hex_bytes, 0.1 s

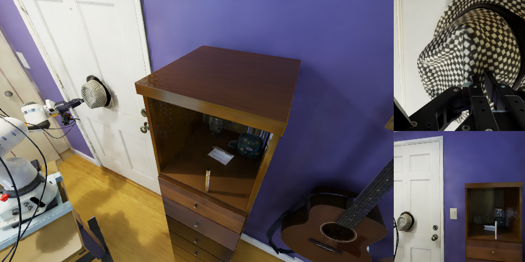R -763 637 1102, 89 -14 43, -41 16 90, 14. Camera 202, 1 64 77, 100 -1 0

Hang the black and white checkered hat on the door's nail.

8248067FC800800800FF7
